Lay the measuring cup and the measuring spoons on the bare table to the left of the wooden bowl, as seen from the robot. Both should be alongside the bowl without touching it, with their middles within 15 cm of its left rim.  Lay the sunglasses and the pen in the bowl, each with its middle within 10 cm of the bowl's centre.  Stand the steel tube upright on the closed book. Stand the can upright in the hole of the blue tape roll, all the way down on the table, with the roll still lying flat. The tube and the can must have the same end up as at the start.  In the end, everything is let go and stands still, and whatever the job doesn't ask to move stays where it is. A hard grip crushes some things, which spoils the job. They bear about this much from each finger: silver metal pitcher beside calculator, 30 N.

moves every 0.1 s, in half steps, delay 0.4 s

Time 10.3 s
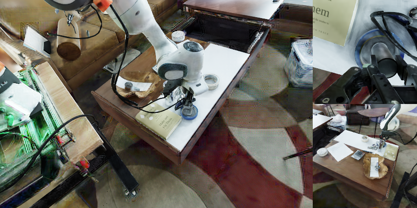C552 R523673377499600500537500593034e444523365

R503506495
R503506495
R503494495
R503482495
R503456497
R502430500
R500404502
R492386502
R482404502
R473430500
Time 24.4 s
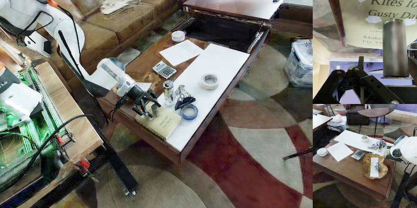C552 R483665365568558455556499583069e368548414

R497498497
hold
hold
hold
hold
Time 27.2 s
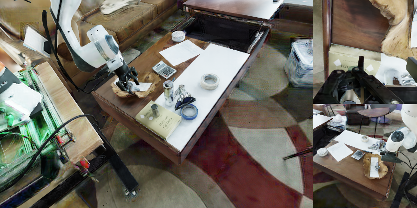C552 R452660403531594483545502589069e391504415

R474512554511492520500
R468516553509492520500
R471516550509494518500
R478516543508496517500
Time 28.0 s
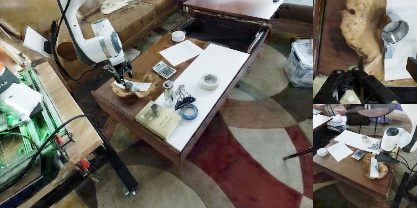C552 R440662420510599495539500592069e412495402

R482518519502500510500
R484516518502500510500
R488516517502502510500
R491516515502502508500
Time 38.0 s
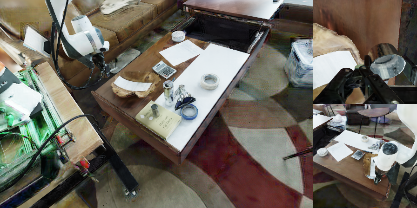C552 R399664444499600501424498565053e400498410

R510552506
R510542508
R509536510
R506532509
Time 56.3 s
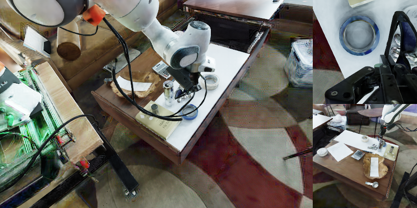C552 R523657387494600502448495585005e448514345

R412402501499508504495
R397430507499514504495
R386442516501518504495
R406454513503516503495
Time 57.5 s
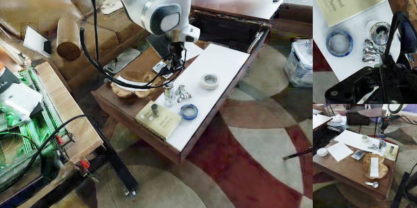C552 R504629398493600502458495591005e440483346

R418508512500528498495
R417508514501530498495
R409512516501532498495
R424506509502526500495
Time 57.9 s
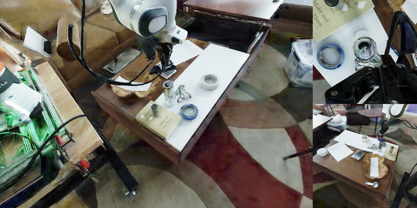C552 R495631402493600503467495594005e439480350

R422508509500528500495
R422508511501530498495
R415512515501534498495
R428506510501528498495
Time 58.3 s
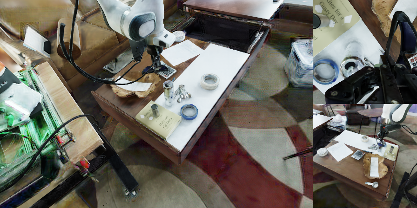C552 R483636408494600504478495598005e437480356

R426508510500528498495
R427512512501530498495
R419516514501534498495
R432512509501528498495
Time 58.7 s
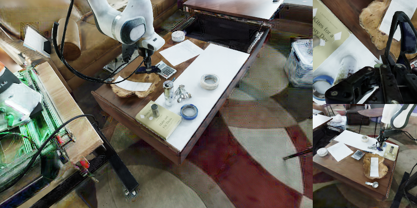C552 R472640413494600505489495599005e435480363

R430518509502528500495
R429524512501530498495
R423532513501534498495e465514566
R438526507501528498495
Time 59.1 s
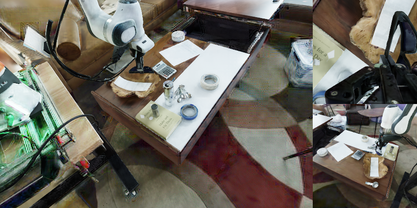C552 R462643417495600505500495600005e432480371

R442538506501526498495
R450548504501526498495
R451562502501528498495
R465552499501522498495
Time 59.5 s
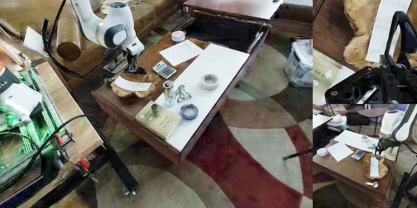C552 R452647422495600505511495599005e428482379

R479564497501516498495
R493570498503512495495
R503574495503512495495
R505572495503510495495
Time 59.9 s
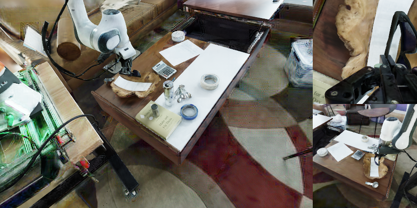C552 R442654425495600505520496598005e425487387

R509566494501510496495
R513554493501508496495
R515542494503508495495
R515532494503508495495
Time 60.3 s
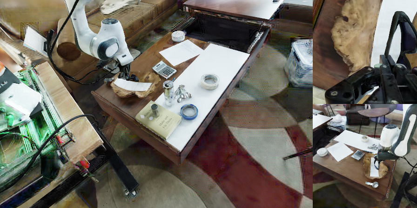C552 R438663426495600506523496597005e424495391

R515526492503508495495
R514522490501508496495
R514520490501508496495
R512520491501508496495
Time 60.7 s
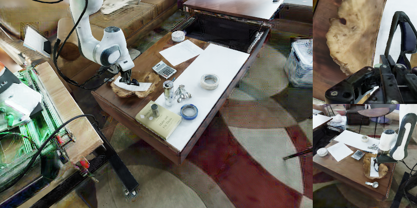C552 R438671426494600505523496597005e425503393

R512516491501508496495
R512512491501508496495
R512508489501508496495
R512506489501508496495
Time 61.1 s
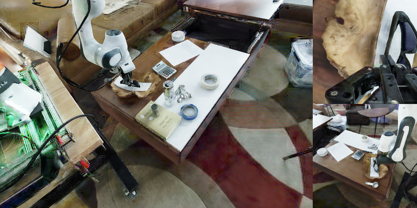C552 R438675426495600506523496597005e426507394

R511504487501508496495
R511504487501508496515
R511504487501508496515
R511504487501508496515
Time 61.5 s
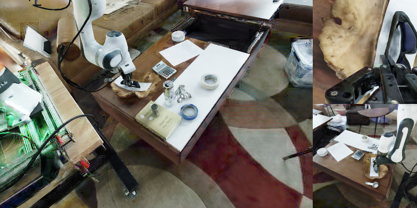C552 R438676427495600506523496597004e426508394

R510502489501506496506
R504500493
R501498496
R498496499
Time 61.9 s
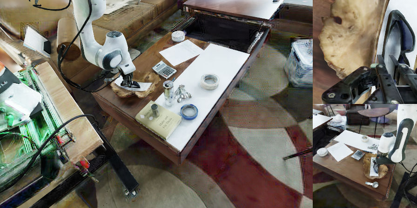C552 R438676426495600506524496597014e426508394

R498494499
R498494499
R497496497
R497496497
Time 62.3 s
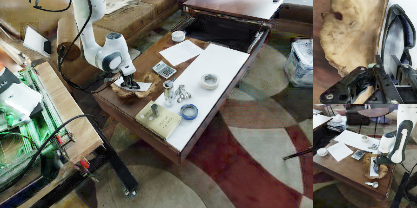C552 R440677425497600506526495596020e425510395

R497496497
R497494497
R500494498
R500494498
R500494500
R500494500
R500496500
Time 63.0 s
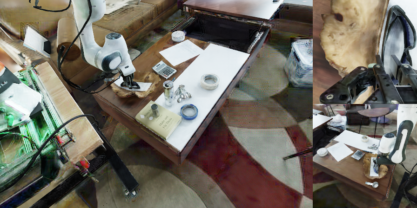C552 R440677425497600506526495596020e425510395

hold
hold
hold
hold
hold
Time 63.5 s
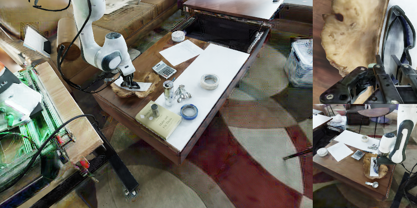C552 R440677425497600506526495596020e425509395

R502480500500502500500
R504458499500506500500
R520420491498510500500
R536388481498514500500
R566380461496518501540
R590384440494520501540
R595410435493518504540
R591438436495516503540
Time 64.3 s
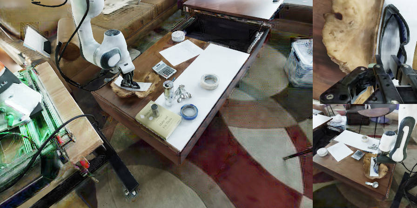C552 R440673425498600507528494596020e425506394

R581460445495512503540
R554480462497506503533
R553484466497504503525
R565484470497504503516
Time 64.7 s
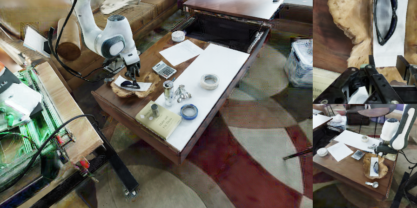C552 R455656419500600505539495592044e427490386

R580482466497504503508
R573484471
R577484469499504502500
R579484468499504502500
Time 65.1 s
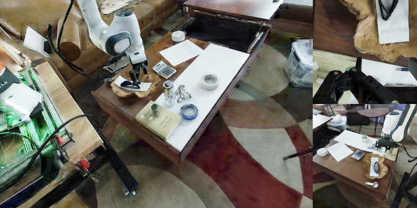C552 R464652412501600504545496589074e429486380

R585482469499506502500
R570486476
R570486476499504502500
R565488480499504504500
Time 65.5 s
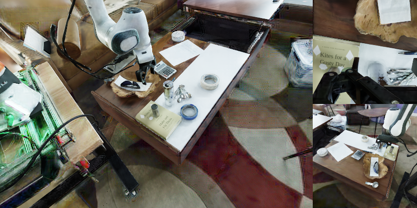C552 R474648406501600502550498587082e432484375

R562490483
R558490484501502504500
R550494487e511510487
R536498495e508510492
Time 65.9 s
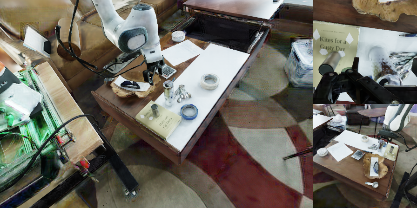C552 R484645401502600501554498584082e434483370

R529500499501498504500
R526500498
R528500495499498502500
R529500493
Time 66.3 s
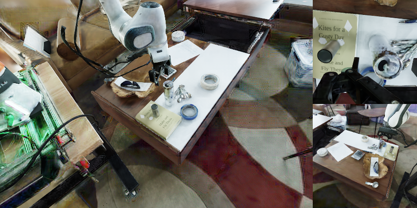C552 R492643397502600500557499582082e435483368

R529500493499498502500
R529502493
R525502494
R520504497
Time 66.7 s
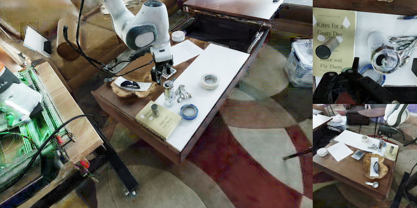C552 R494642397502600500558499582082e435483368

R516506498
R512506499
R512508499
R513508501
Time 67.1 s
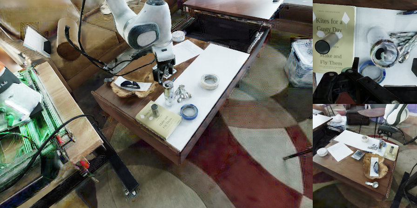C552 R496641396502600500559499581082e435483367

R511508501
R509508504
R503510505
R500510506
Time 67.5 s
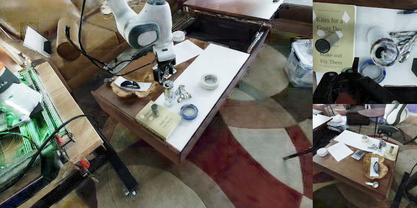C552 R497641396502600499558499581082e435483367

R499508504
R499504504
hold
hold
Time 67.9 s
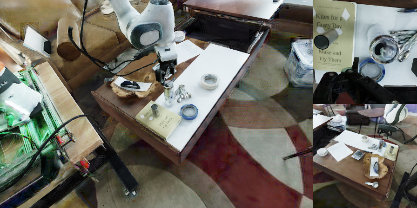C552 R498641395501600499557500582082e436484367

hold
hold
hold
hold
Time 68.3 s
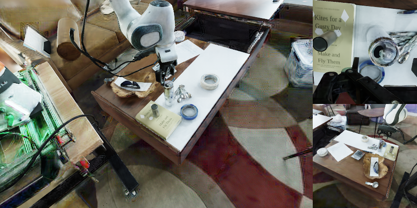C552 R498643396500600500557500582082e436485367

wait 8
R499520502
R499542504
R500564506
R502584508
R506584509
R510578508
R513560509
R515544509
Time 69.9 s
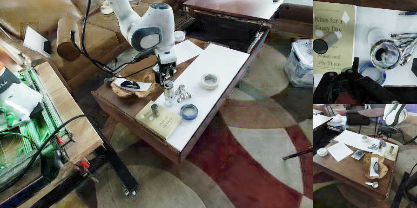C552 R497646396500600500557500582082e437487367

R515530509
R515520509
R512516507
R510514506
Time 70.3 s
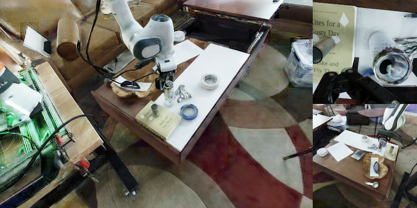C552 R496654396499600500557501582082e439494368

R508514506500502498472
R507514504500502498472
R505514505500502498475
R503512503500502498484
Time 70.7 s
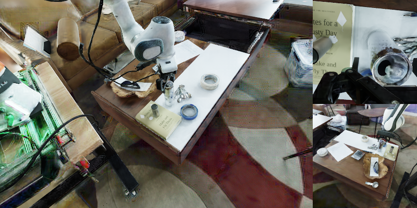C552 R497656396500600500557500582082e440496368

R502508501500502498493
hold
hold
hold
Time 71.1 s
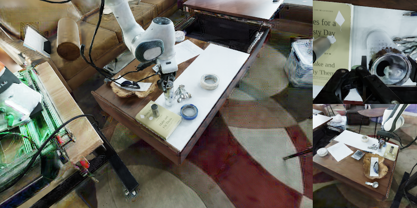C552 R498657397500600500557500582058e440497368

hold
hold
hold
hold
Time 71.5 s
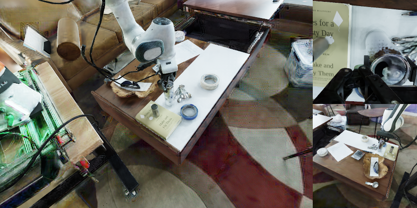C552 R498657397500600500558499582054e440498369

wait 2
R500486498
R500470498
R500436498
R497402497
R495370495
R483352490
R472378486498498507500
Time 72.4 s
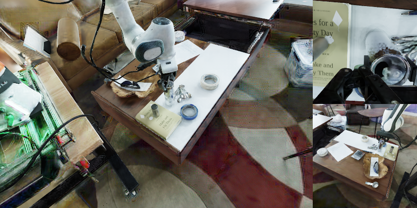C552 R499657397501600500558499581054e440497369

R465412484498498507500
R461446483498498509500
R461468483498498509500
R465476484498498509500
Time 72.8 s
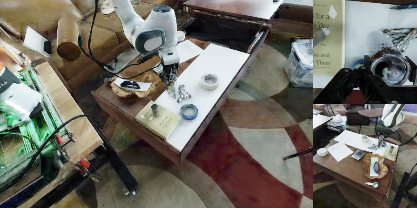C552 R503645399504600501558497581054e438490368

R470476487498498507500
R477474491
R484476494
R491484496
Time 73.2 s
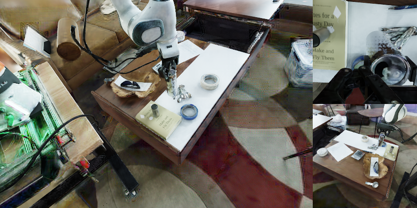C552 R501639398503600501558497581054e435484367

R496494499
hold
R504508499
R504508501
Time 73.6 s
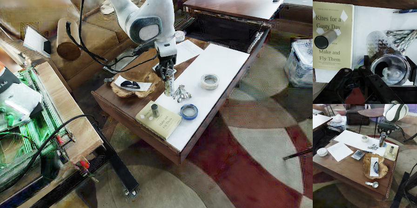C552 R498637397501600500558500582054e434481367

R506508500
R505508503
R505508503
R505508503
